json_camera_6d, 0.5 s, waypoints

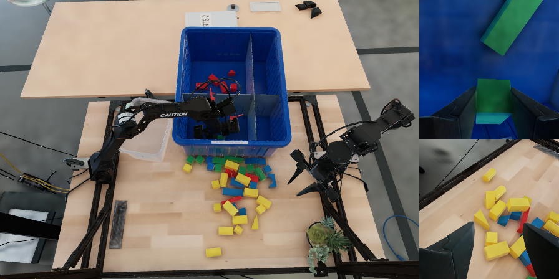R 278 156 811, -68 65 32, -62 -75 23, 39. L 48 -11 1072, 31 42 85, 95 -17 -26, 28. Camera 1026, -1 -44 -90
{"right": {"position": [0.278, 0.156, 0.811], "rotation": [-0.392, 0.042, -0.919, -0.615, -0.755, 0.228], "gripper": 0.039}, "left": {"position": [0.048, -0.011, 1.072], "rotation": [-0.041, -0.892, 0.451, 0.950, -0.174, -0.258], "gripper": 0.028}}

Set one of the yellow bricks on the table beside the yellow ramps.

{"right": {"position": [0.278, 0.156, 0.811], "rotation": [-0.396, 0.047, -0.917, -0.610, -0.760, 0.224], "gripper": 0.040}, "left": {"position": [0.051, -0.003, 1.078], "rotation": [-0.043, -0.890, 0.454, 0.949, -0.179, -0.261], "gripper": 0.041}}
